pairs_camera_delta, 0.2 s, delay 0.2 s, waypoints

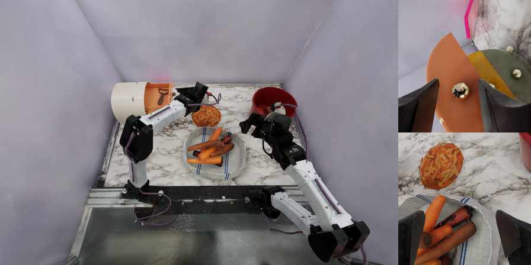R 240 -35 737, -20 -57 80, 93 14 33, 90. L -108 -206 851, -28 -50 82, 0 86 52, 50. Camera 853, 0 -49 -87

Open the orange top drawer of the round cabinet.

R: position x=+0 y=+0 z=+0 | L: position x=+17 y=+2 z=-42 rotation rx=+1.1 ry=+11.8 rz=-17.6 grip=+1
